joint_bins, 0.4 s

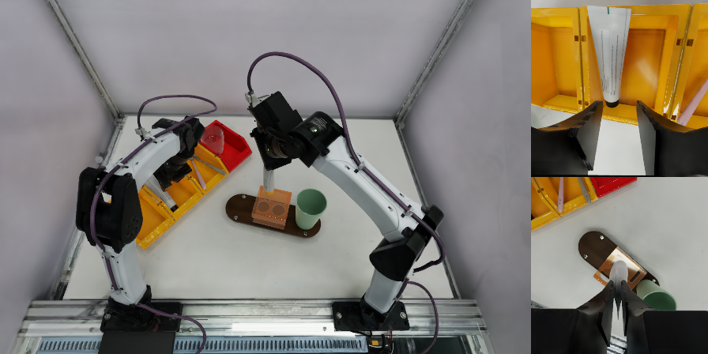R joints 45 104 118 -67 13 15, 322 -24 281, 58 26 -77, 44 -90 2, 11. L joints -16 112 93 -71 -34 -65, 363 274 109, 16 54 -82, 77 -59 -24, 41. Camera -115 3 862, 55 -3 -83, -1 -100 3

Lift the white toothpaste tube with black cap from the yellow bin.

127 126 127 129 129 127 0 128 128 128 128 129 128 113
